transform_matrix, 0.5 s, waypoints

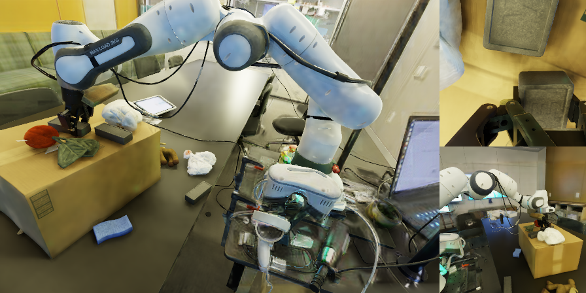R 794 140 273, 13 -1 -99, -12 99 -3, 46. Camera 180 661 691, 17 -84 -52, -95 -28 15
matrix: -0.984 -0.120 0.134 0.794 -0.123 0.992 -0.012 0.140 -0.132 -0.028 -0.991 0.273; gripper: 0.046

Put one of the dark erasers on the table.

matrix: -0.985 -0.105 0.136 0.790 -0.104 0.994 0.016 0.144 -0.137 0.002 -0.991 0.312; gripper: 0.005
